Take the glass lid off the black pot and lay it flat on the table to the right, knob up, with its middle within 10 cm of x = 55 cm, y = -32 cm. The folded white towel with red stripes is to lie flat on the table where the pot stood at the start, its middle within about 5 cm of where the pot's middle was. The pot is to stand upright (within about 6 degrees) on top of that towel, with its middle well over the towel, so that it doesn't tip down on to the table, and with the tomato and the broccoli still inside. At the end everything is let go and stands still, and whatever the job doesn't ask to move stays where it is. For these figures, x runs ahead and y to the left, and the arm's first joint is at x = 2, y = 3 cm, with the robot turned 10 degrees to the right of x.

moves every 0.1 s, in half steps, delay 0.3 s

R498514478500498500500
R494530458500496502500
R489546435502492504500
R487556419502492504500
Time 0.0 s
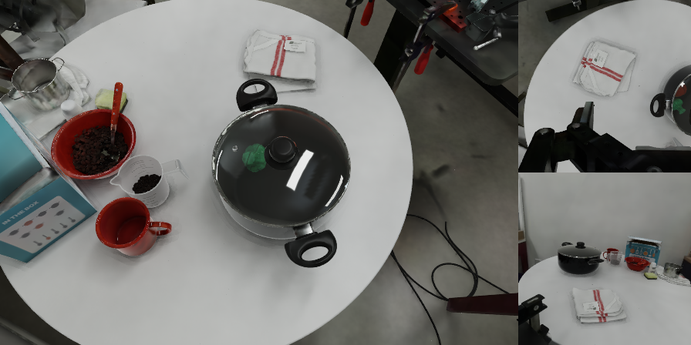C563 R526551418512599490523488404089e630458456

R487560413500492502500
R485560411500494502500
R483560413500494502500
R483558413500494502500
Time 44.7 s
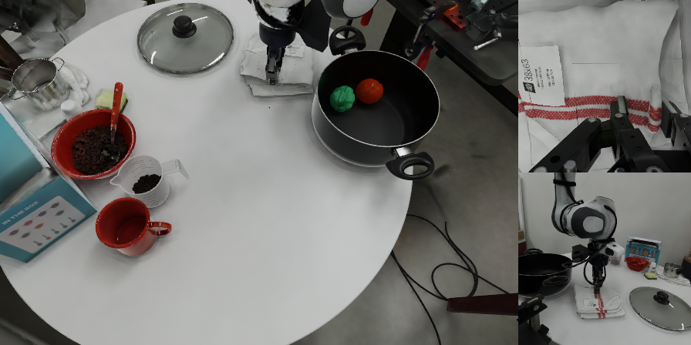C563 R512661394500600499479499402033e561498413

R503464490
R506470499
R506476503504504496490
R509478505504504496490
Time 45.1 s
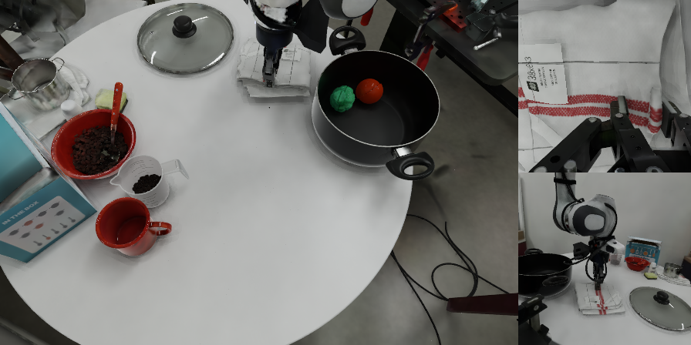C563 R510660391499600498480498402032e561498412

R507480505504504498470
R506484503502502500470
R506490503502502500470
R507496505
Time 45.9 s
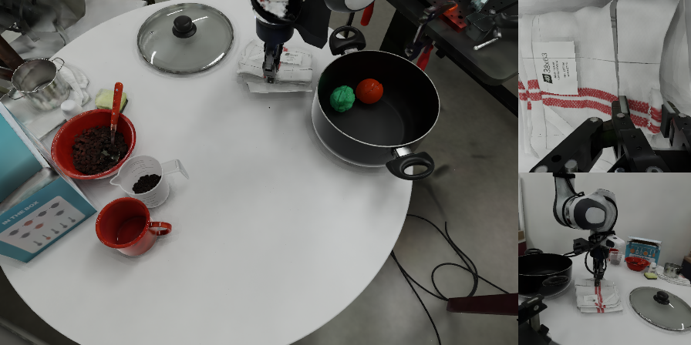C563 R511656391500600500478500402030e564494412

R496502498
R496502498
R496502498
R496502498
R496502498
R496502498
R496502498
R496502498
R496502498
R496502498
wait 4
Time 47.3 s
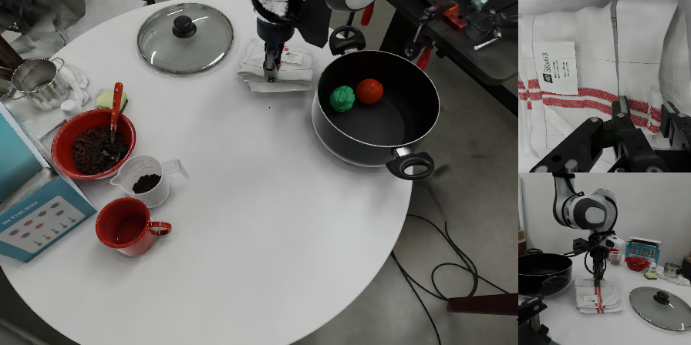C563 R511656391500600500478500402030e564494412

hold
R488504477
R475502454500496500490
R466504427500494500490
R466506411502494498490
R466510403502492498490
R470512403504492498490
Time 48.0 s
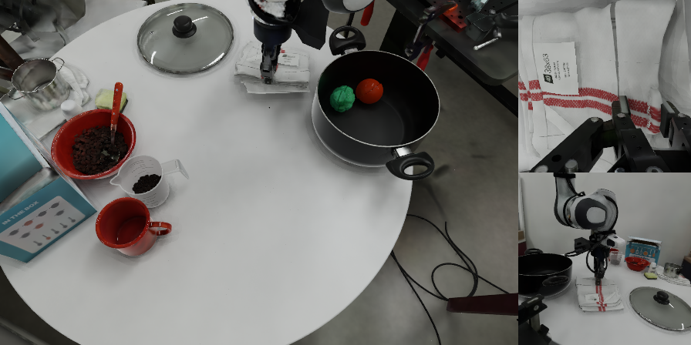C563 R508655388499600499479499402030e564495411

R472514404504494498490
R474516406504494498490
R481516434504496498490
R487516433506496499490
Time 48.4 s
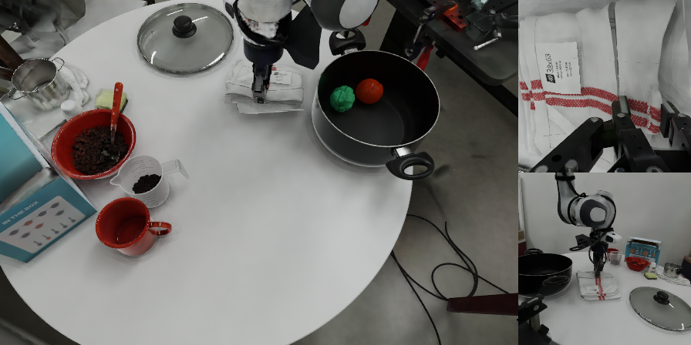C563 R504654374500600498483498402030e565498406

R491516431506494499490
R493516416506494499490
R495512434504496500490
R499514430504496500490
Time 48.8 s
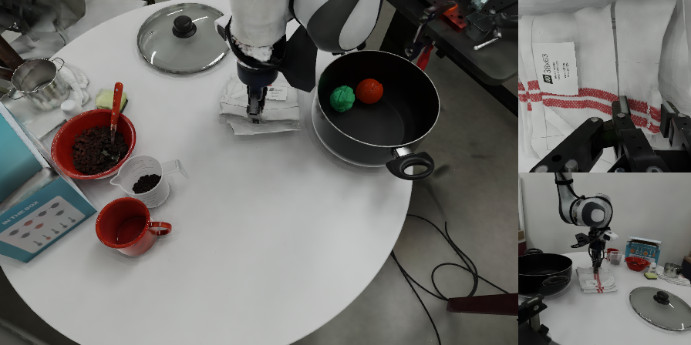C563 R502655363500600497485497401030e566502402

R502516427506494497490
R505516415506494497490
R503514433504496500490
R509516429504496500490
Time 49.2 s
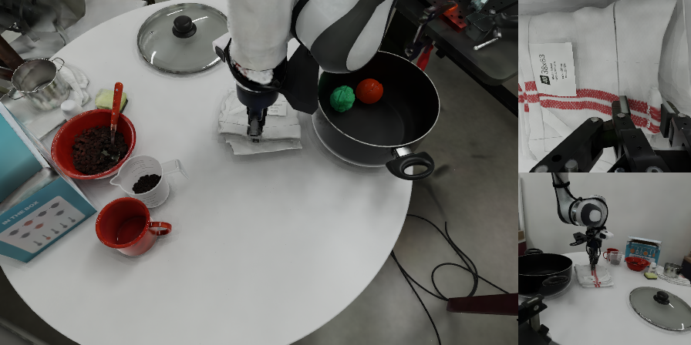C563 R501656351500600497488497401030e567507397

R512518426504496500490
R517518416506494499490
R513516434506496499490
R517516432506496499490
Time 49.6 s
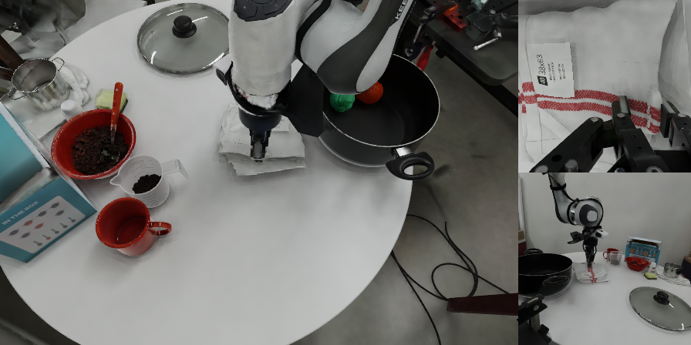C563 R502657341500600497490497401030e569511393

R517518436504496500490
R518516438
R516516442
R513514454
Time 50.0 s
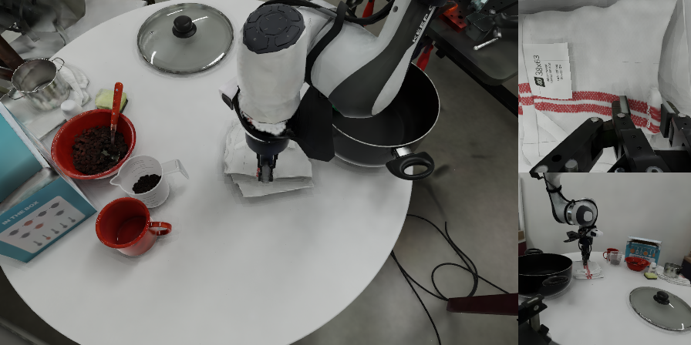C563 R506658329500600498493498400030e571516389

R512514463506498499490
R511512469
R509510473
R510510477504498500490
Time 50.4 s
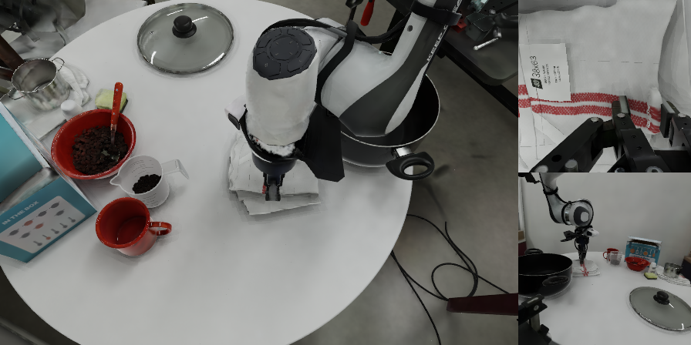C563 R508659321500600498494498400030e573519386

R508510479
R510510481
R510508481
R510508481
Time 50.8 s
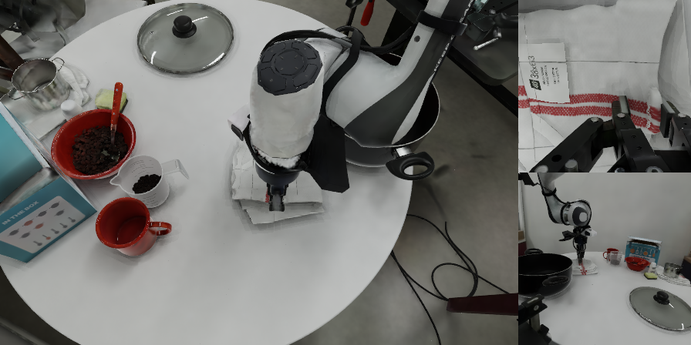C563 R509660317501600498495498400030e573522385

R509508487
R507508491
R506508495
R504506498
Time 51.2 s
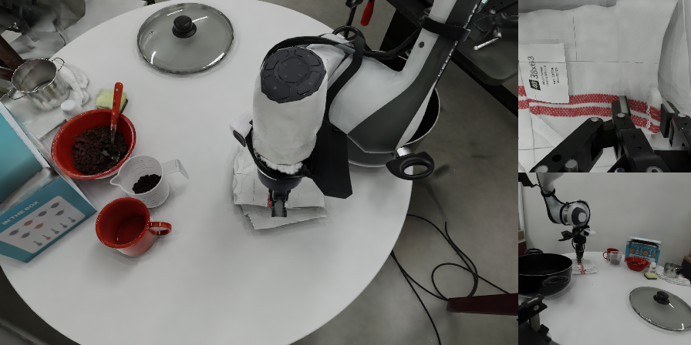C563 R510660315501600498495498400030e574523384

R504506500504498500529
R504506500504498500529
R504506500504498500529
R504506500504500502521
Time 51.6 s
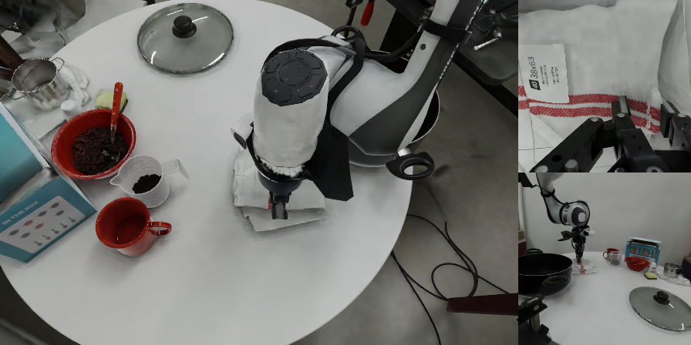C563 R510660314501600498495498400030e574524384

R500504500502500502512
hold
hold
hold
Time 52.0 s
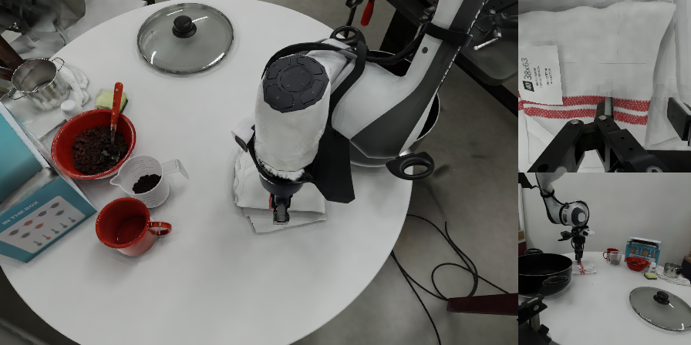C563 R511661314501600499496499400057e574525384

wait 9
R502472500
R502444500
R503400506
R507362513
R523346542
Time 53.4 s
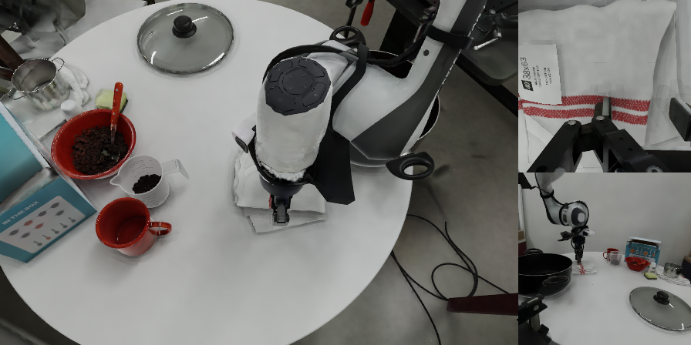C563 R510661314500600500496500400059e575524383

R537344564504496496500
R549376581504480496500
R556408589504464496500
R558440594504452496500
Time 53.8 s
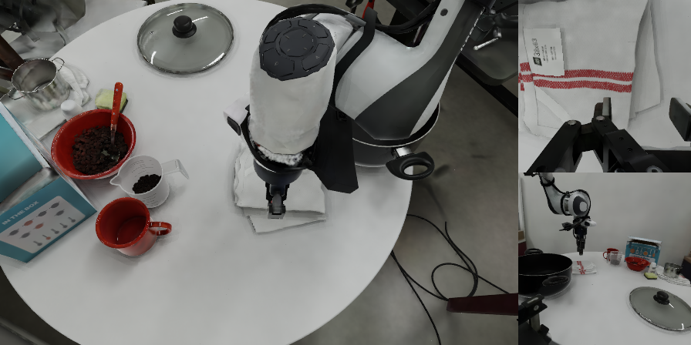C563 R508648312499600498495498400059e576516385

R554458595502446498500
R554470595500444498500
R554476595498444498500
R557480599496444498500
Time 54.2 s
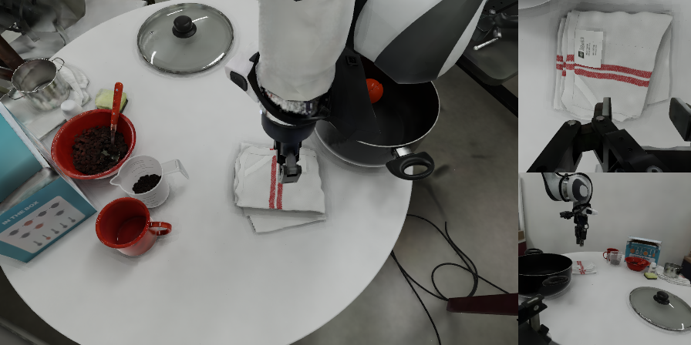C563 R512632323500600501510501400059e579499392

R559482600496444498500
R548482577496458498500
R548482577496458498500
R549484579496454500500
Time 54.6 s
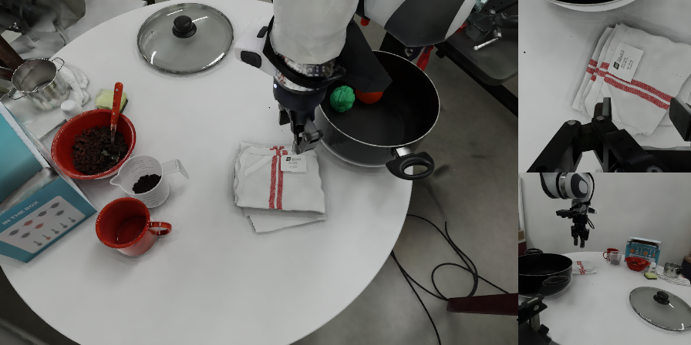C563 R516631335500600502535502406059e580490398

R543484562494462501500
R544486572494460501500
R546484578494456501500
R539484564496464500500
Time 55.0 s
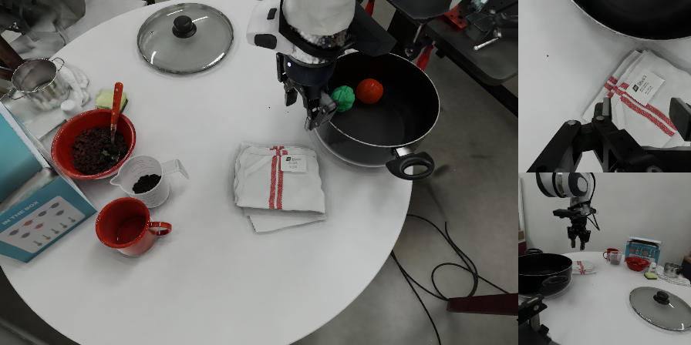C563 R520631345501600502551501414059e580485403

R540484572496460500500
R542484572496458500500
R537484560496462502500
R537484560494464503500
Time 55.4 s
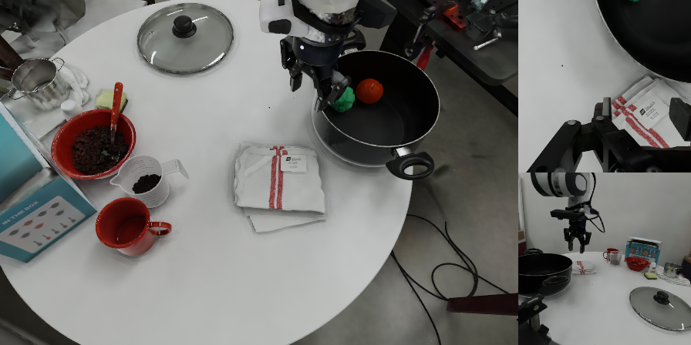C563 R525632356501600502567500426059e580481409

R534484555494468503500
R534484551494470501500
R529484547496472500500
R524482536496478502500
